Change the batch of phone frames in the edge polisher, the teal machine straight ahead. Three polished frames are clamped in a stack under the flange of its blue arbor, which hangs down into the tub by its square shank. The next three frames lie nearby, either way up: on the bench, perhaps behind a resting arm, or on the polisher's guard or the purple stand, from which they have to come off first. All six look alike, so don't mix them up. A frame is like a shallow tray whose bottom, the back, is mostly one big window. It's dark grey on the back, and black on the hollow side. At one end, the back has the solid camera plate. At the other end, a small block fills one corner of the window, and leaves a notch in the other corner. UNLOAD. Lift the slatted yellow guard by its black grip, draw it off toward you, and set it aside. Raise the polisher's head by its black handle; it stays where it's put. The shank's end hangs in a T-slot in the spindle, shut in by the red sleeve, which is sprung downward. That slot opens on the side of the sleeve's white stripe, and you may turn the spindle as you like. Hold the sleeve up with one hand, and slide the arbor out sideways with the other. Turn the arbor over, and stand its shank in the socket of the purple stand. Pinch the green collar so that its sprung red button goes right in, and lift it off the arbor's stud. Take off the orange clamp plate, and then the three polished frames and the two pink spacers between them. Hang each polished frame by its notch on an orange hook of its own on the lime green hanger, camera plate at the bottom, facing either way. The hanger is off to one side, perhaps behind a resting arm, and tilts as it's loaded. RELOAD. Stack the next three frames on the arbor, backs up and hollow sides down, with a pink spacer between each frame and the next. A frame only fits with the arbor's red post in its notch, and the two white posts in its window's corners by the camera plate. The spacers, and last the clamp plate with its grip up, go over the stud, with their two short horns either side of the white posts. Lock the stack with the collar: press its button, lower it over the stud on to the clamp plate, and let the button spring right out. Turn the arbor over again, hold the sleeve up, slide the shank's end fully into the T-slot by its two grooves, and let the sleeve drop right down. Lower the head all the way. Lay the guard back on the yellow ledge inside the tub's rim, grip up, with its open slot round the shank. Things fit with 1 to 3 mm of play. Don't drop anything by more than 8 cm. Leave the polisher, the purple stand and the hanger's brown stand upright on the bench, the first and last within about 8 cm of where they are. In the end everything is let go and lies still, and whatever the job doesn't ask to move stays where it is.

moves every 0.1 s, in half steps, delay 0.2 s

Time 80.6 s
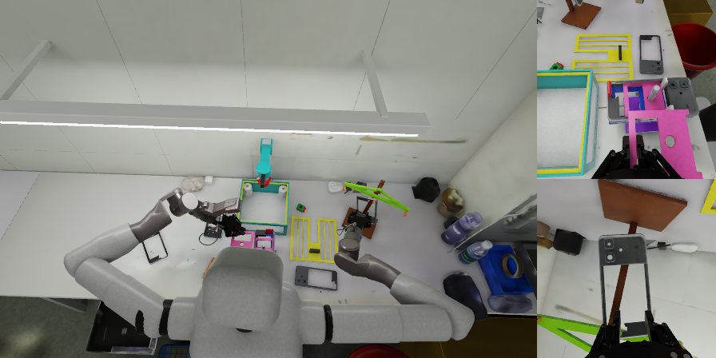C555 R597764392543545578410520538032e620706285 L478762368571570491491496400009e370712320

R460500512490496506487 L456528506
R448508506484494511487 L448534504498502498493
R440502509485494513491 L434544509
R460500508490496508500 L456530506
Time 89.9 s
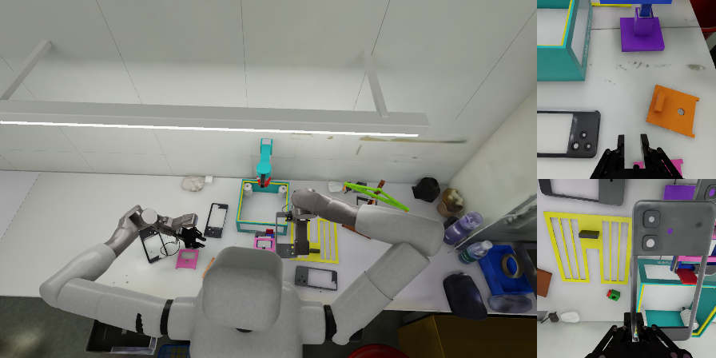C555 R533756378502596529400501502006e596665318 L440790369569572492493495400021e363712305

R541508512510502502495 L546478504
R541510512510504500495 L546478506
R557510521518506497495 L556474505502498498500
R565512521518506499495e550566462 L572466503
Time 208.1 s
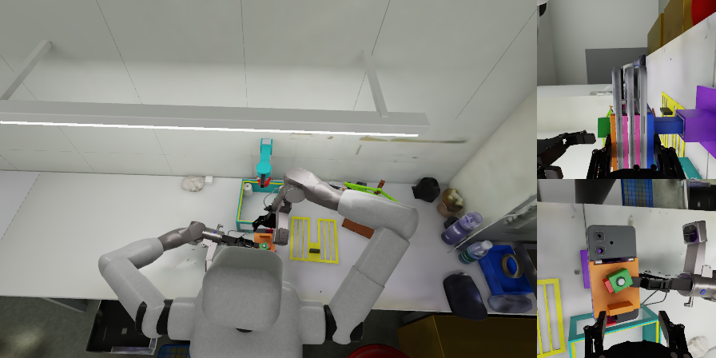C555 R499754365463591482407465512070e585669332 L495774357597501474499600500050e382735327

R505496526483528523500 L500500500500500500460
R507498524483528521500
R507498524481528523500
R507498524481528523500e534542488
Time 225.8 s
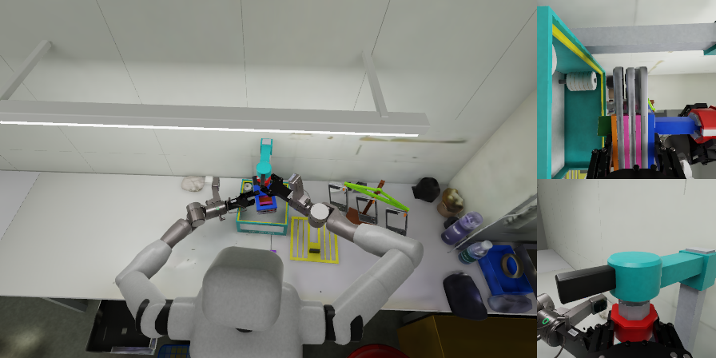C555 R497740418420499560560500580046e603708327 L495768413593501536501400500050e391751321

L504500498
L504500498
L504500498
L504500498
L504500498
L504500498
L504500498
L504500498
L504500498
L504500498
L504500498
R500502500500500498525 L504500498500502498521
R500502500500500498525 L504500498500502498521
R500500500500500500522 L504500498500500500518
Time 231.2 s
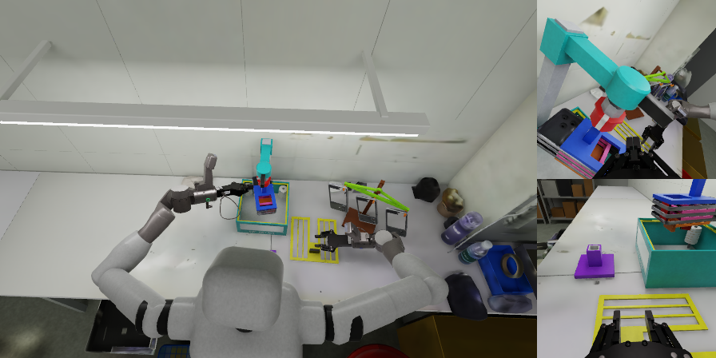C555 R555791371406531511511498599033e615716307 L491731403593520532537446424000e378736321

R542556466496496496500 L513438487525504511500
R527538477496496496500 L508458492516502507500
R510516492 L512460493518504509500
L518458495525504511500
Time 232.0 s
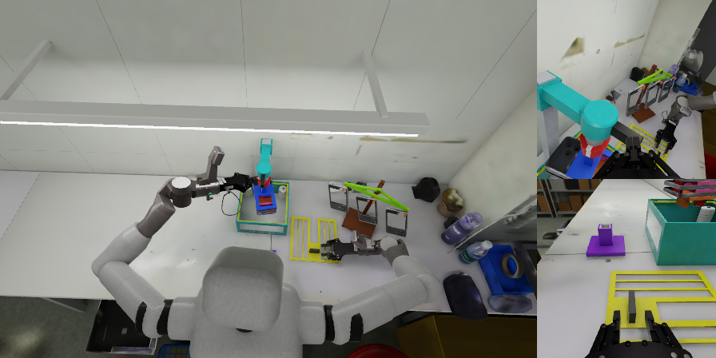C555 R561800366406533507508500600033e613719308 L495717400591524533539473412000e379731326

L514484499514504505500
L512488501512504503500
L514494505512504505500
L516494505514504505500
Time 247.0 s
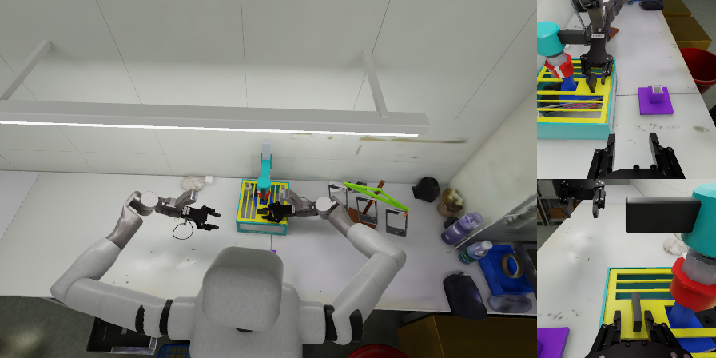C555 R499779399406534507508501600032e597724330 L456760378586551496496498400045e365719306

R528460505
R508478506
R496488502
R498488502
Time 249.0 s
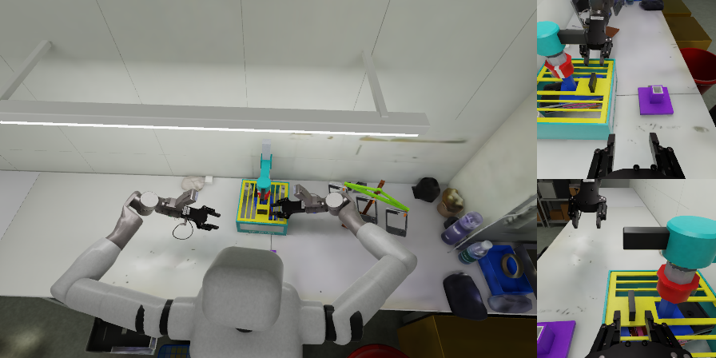C555 R506771399406533508508500600032e602720326 L456760378586551496496498400045e365719306

done
